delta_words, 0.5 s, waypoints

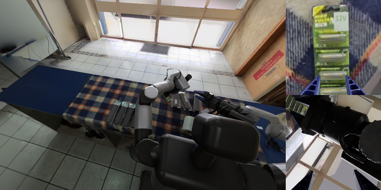R 352 573 454, -59 34 73, -49 -87 0, 55. L 217 782 596, -13 94 32, 93 0 37, 36. Camera 800, 0 79 61, 100 0 0

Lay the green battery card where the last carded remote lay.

R right 0 tipaway 0 open 1 L left 49 up 43 near 17 tipnear 1 close 35
